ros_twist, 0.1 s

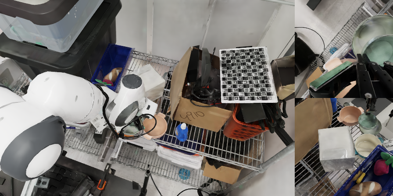R 575 -154 94, 2 0 -100, 70 71 2, 5. Camera 158 -366 1038, 51 20 -84, 37 -93 1

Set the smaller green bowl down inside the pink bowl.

twist: {linear: {x: 0.052, y: -0.238, z: -0.004}, angular: {x: 0.00, y: 0.00, z: 0.00}}
gripper: {position: 0.000}
